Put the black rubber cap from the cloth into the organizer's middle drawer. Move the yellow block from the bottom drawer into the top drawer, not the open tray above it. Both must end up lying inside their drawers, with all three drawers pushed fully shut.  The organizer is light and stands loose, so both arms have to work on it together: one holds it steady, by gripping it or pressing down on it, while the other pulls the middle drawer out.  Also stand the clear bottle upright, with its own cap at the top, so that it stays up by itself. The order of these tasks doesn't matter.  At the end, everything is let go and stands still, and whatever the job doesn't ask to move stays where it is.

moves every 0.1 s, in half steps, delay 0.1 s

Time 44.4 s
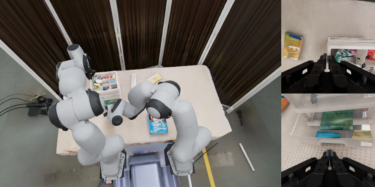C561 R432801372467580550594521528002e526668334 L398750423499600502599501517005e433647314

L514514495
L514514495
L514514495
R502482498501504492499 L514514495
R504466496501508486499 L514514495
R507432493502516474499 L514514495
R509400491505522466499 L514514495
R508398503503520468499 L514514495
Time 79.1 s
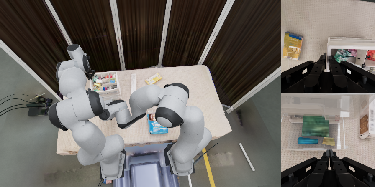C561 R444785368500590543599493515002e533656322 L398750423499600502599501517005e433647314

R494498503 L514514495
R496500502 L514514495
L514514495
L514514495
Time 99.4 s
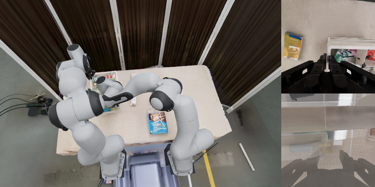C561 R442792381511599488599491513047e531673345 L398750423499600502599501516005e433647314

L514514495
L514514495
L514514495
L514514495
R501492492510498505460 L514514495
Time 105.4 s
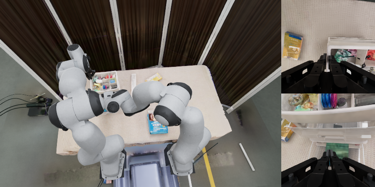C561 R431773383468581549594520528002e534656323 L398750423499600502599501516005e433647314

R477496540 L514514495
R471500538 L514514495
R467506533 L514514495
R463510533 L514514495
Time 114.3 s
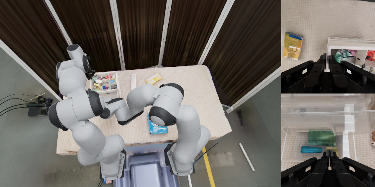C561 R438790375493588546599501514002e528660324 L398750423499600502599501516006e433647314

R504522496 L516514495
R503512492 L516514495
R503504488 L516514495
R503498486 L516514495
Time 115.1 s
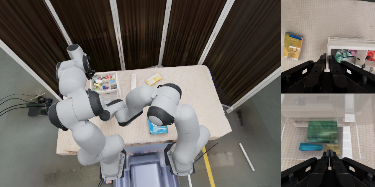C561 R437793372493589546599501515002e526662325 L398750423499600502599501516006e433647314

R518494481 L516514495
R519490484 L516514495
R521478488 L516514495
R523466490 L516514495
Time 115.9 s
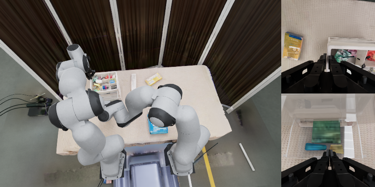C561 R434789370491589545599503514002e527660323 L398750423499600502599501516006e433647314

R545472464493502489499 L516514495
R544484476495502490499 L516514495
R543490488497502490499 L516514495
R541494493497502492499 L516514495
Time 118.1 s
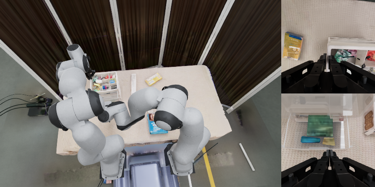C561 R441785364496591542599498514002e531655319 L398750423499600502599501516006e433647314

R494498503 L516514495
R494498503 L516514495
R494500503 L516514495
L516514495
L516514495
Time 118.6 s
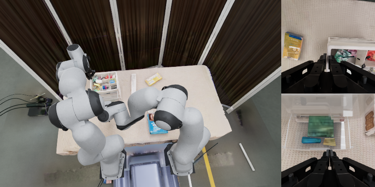C561 R440785365496591542599498513002e531655319 L398750423499600502599501516006e433647314

L516514495
L516514495
L516514495
L516514495
L516514495
R501498516502502500540 L516514495
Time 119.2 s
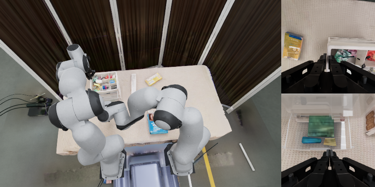C561 R440785365496591542599498513002e531656319 L398750423499600502599501516006e433647314

R499498532504506502540 L516514495
R496500550506508502540 L516514495
R493502564508512503533 L516514495
R490510565508512503520 L516514495
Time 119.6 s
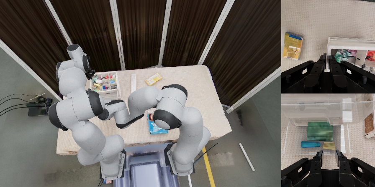C561 R440784369496590543599499511034e531656320 L398750423499600502599501516006e433647314

R490514565508512503508 L516514495
R492526547508510503500 L516514495
R493532530506506502500 L516514495
R495538516506504502500 L516514495
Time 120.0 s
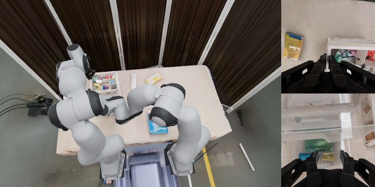C561 R439786378498589545600500506049e529659324 L398750423499600502599501516006e433647314

R493540507 L516514495
R492536503 L516514495
R490532501 L516514495
R490530499 L516514495
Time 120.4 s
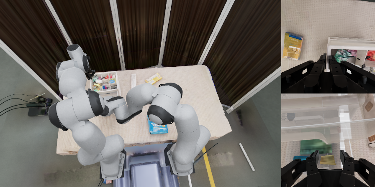C561 R440792379499589546600498505049e526662326 L398750423499600502599501516006e433647314

R490528499 L516514495
R490524499 L516514495
R490522499 L516514495
R488518499 L516514495
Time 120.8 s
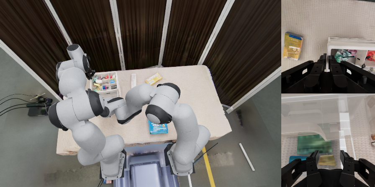C561 R440797379499589546600498505049e524664328 L398750423499600502599501516006e433647314

R488516499 L516514495
R488510499 L516514495
R488506499 L516514495
R488502499 L516514495
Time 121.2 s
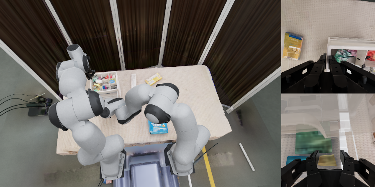C561 R440799379499589546600498505049e523666329 L398750423499600502599501516006e433647314

R488500499 L516514495
R488498499 L516514495
R490498499 L516514495
R492500497 L516514495
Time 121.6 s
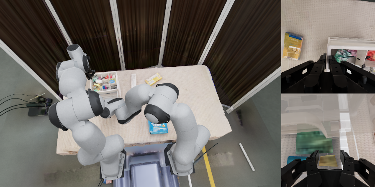C561 R440799380499589546600499505049e523666329 L398750423499600502599501516006e433647314

R496500498 L516514495
L516514495
L516514495
L516514495
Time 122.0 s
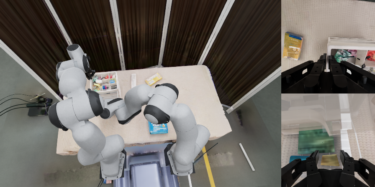C561 R439799379497588547600500505049e523666328 L398750423499600502599501516006e433647314

L516514495
L516514495
L516514495
R500500500500500500494 L516514495
R500500500500500500494 L516514495
R500504500500500500494 L516514495
R500506500 L516514495
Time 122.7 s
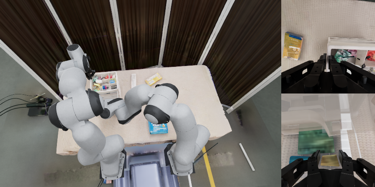C561 R439799379497588547600501505043e522666328 L398750423499600502599501516006e433647314

R500508500 L516514495
R500510500 L516514495
R500510500 L516514495
R498510500 L516514495
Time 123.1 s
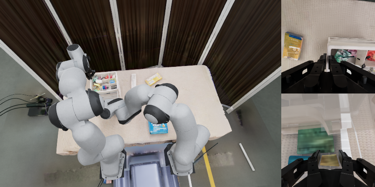C561 R439800379497588547600500505043e522666329 L398750423499600502599501516006e433647314

R498510502 L516514495
R498510502 L516514495
R496506502 L516514495
R496504502 L516514495
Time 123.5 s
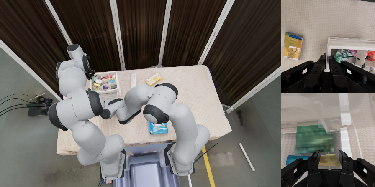C561 R440802379497588547600500505043e522667329 L398750423499600502599501516006e433647314

R496502502 L516514495
R496500502 L516514495
R496500502 L516514495
L516514495
L516514495
L516514495
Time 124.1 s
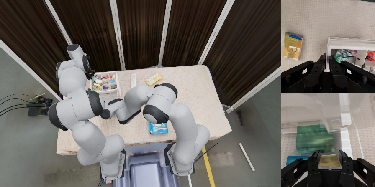C561 R439802379497588547600501505043e522667329 L398750423499600502599501516006e433647314

L516514495
L516514495
L516514495
L516514495
L516514495
R500500500500500500460 L516514495
R500500500500500500460 L516514495
R500500500500500500460 L516514495
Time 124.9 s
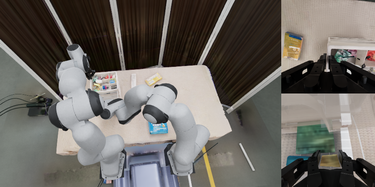C561 R439802379497588547600501505039e521667329 L398750423499600502599501516006e433647314

R502502498498500498464 L516514495
R502502498498500498464 L516514495
R502500498500500498464 L516514495
L516514495
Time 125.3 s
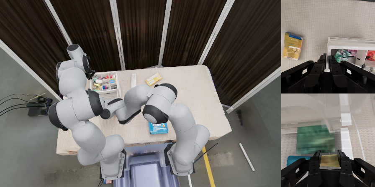C561 R439802379497588547600501505036e521668329 L398750423499600502599501516006e433647314

L516514495
L516514495
L516514495
L516514495
L516514495
L516514495
L516514495
L516514495
L516514495
L516514495
L516514495
L516514495
L516514495
L516514495
L516514495
L516514495
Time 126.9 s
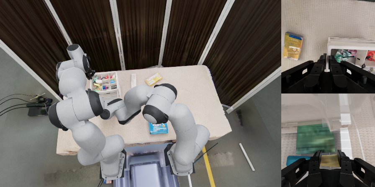C561 R439802379498588547600500505036e521668329 L398750423499600502599501516006e433647314

R500488500 L516514495
R500478500 L516514495
R500466500 L516514495
R500454500 L516514495
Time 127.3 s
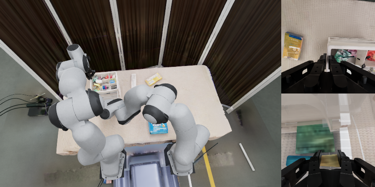C561 R439802379499588547600499505036e521667329 L398750423499600502599501516006e433647314

R500436500 L516514495
R502424500 L516514495
R505414490 L516514495
R510408481 L516514495
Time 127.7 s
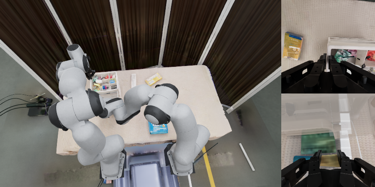C561 R437796379499589547600499505036e523665327 L398750423499600502599501516006e433647314

R511394461 L516514495
R515384445 L516514495
R510362455 L516514495
R509344469 L516514495
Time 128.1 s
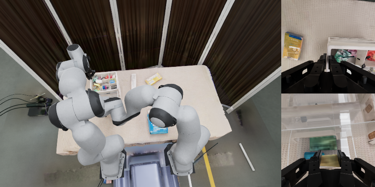C561 R435783374499589546600499505036e528659322 L398750423499600502599501516006e433647314

R513342493 L516514495
R519350510 L516514495
R525384518 L516514495
R524416520 L516514495
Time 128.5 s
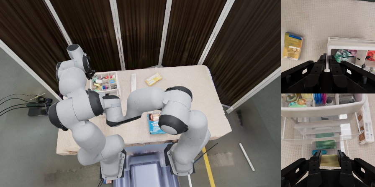C561 R434761372498589546600499505036e535651313 L398750423499600502599501516006e433647314

R519454514 L516514495
R513478507 L516514495
R512492503 L516514495
R510494501 L516514495
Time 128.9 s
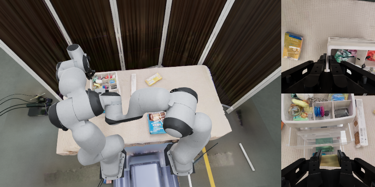C561 R436753374498588547600499505036e539649310 L398750423499600502599501516006e433647314

R510494501 L516514495
R510494501 L516514495
R508494501 L516514495
R508492501 L516514495
R506492499 L516514495
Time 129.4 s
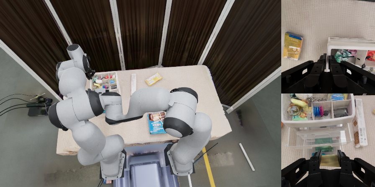C561 R436753374499589546600499505036e539649310 L398750423499600502599501516006e433647314

R504492498 L516514495
R500496498 L516514495
L516514495
R496502500 L516514495
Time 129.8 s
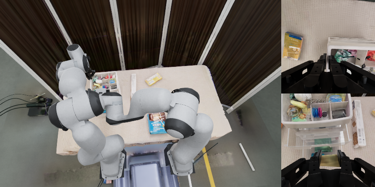C561 R437752374499588547600499505036e540648309 L398750423499600502599501516006e433647314

R496504502 L516514495
R496504502 L516514495
R498502502 L516514495
R498502502 L516514495
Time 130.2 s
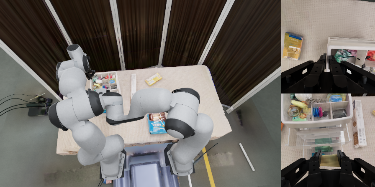C561 R437752374498588547600500505036e541648309 L398750423499600502599501516006e433647314

R498502502 L516514495
L516514495
L516514495
R495502516 L516514495
R493504530 L516514495
R490504549 L516514495
R484504567 L516514495
R477506578 L516514495
R471506586 L516514495
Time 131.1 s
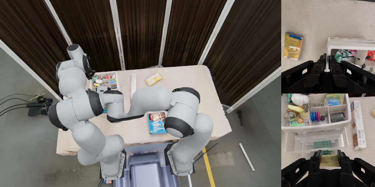C561 R438752378498588547600501503036e540649311 L398750423499600502599501516006e433647314

R467508584 L516514495
R467510580 L516514495
R469520560 L516514495
R474530542 L516514495
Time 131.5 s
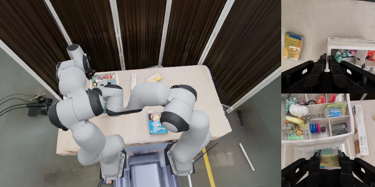C561 R437753389498589546600501503036e538651316 L398750423499600502599501516006e433647314

R478536528 L516514495
R480540518 L516514495
R483538517 L516514495
R483538517 L516514495
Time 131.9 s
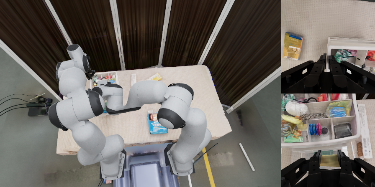C561 R436758391498589546600500504036e536653320 L398750423499600502599501516006e433647314

R485538517 L516514495
R485538517 L516514495
R485538517 L516514495
R485540517 L516514495
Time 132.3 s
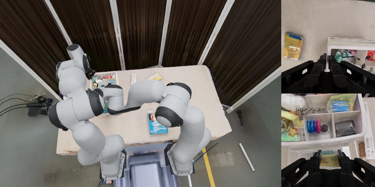C561 R436763392497589546600500505036e534655322 L398750423499600502599501516006e433647314

R485546511 L516514495
R485552509 L516514495
R486558505 L516514495
R486564503 L516514495
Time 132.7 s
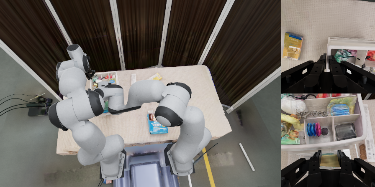C561 R436763394497588548600501505036e534655322 L398750423499600502599501516006e433647314

R486564499 L516514495
R486562497 L516514495
R486560495 L516514495
R486558495 L516514495
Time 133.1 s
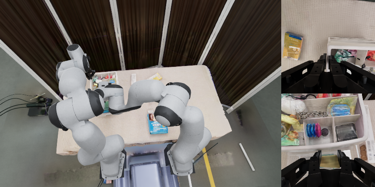C561 R435764394497587548600501505036e533656323 L398750423499600502599501516006e433647314

R486552497 L516514495
R486536501 L516514495
R485512509 L516514495
R487500507 L516514495
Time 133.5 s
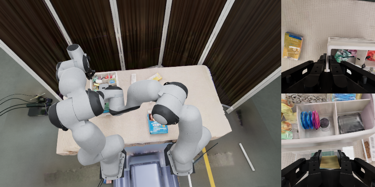C561 R435771393498588547600500505036e531658325 L398750423499600502599501516006e433647314

R494500503 L516514495
L516514495
L516514495
L516514495
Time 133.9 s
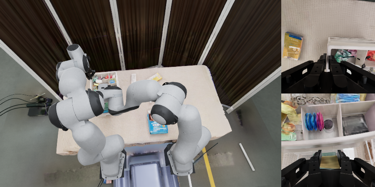C561 R434771394497588547600500505036e530659325 L398750423499600502599501516006e433647314

L516514495
R502500500500502500518 L516514495
R502500500500502500518 L516514495
R502500500500500500518 L516514495
R502498500500500500514 L516514495
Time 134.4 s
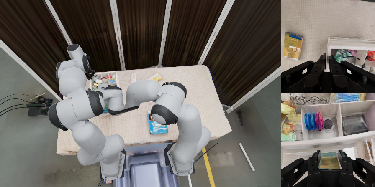C561 R434771394497588547600500505047e530659325 L398750423499600502599501516006e433647314

R502492502 L516514495
R500486504 L516514495
R500486504 L516514495
R502488502 L516514495
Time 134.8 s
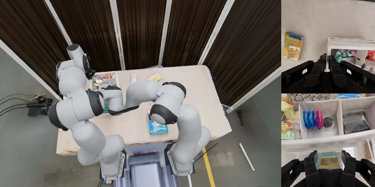C561 R434772394498588547600500505055e530660326 L398750423499600502599501516006e433647314

R504490500 L516514495
R504492498 L516514495
R506494499 L516514495
R506478495 L516514495
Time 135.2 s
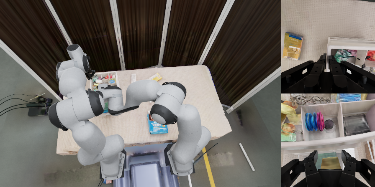C561 R433771394497588547600501505055e530659325 L398750423499600502599501516006e433647314

R507462491 L516514495
R509436483 L516514495
R512418475 L516514495
R510424453496496496500 L516514495
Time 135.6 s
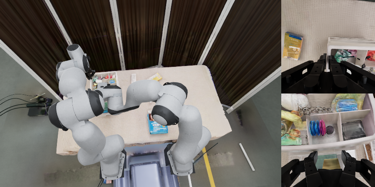C561 R432765394496587549600502504055e531658324 L398750423499600502599501516006e433647314

R508436434496494496500 L516514495
R504466404496490496500 L516514495
R502492382498486496500 L516514495
R505522390496486496500 L516514495
